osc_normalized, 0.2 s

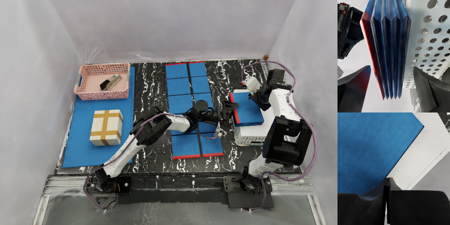R 333 -406 123, 45 0 -89, 62 -72 31, 0. L 324 -283 102, -1 -100 -5, -1 5 -100, 66. Camera -200 -12 960, 52 4 -85, 0 -100 -5

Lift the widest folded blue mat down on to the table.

[-0.001, 0.002, 0.000, -0.001, -0.001, 0.004, 1.00, 0.000, 0.000, 0.000, -0.004, -0.003, 0.002, 0.42]
